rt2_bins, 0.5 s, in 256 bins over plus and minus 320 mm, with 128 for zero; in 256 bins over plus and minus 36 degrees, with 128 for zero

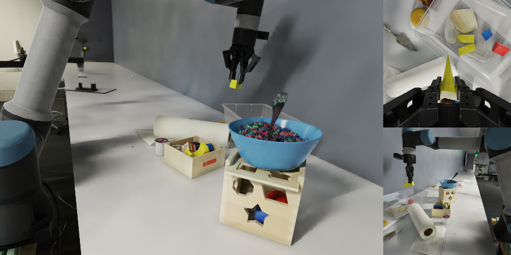R 655 89 251, -4 9 -99, 40 -91 -10, 22. Camera 126 -626 350, 43 85 -31, 90 -44 5

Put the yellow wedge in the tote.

0 154 143 70 113 121 128 254
